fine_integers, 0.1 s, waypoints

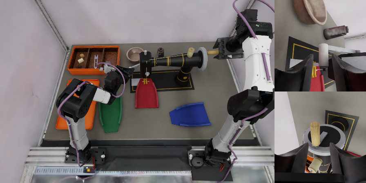R 449 -340 267, 45 -11 -88, -89 -5 -45, 44. L 469 93 90, 93 -31 -21, 4 -47 88, 37. Camera -100 10 858, 49 4 -87, 2 -100 -4
44938,-34020,26652,-20232,19788,-5996,4374,46885,9279,8995,17986,7566,11892,3744

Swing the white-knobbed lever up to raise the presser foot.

43602,-33738,28240,-20238,19674,-6092,4352,46883,9276,9016,18023,7580,11892,3793
